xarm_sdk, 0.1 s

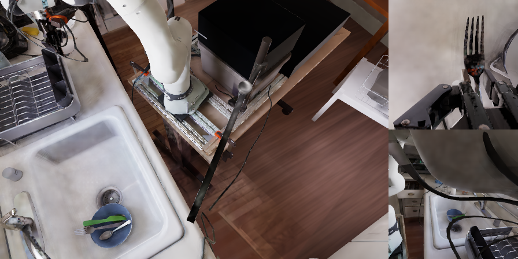R 254 -549 64, 22 23 -95, 71 63 32, 23. Camera 358 475 918, -30 -31 -90, -72 70 0
arm.set_servo_cartesian([253.6, -549.1, 63.7, 161.3, -1.4, 132.0])
arm.set_gripper_position(228)

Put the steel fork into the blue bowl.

arm.set_servo_cartesian([254.8, -552.2, 63.2, 161.5, -1.3, 131.8])
arm.set_gripper_position(0)
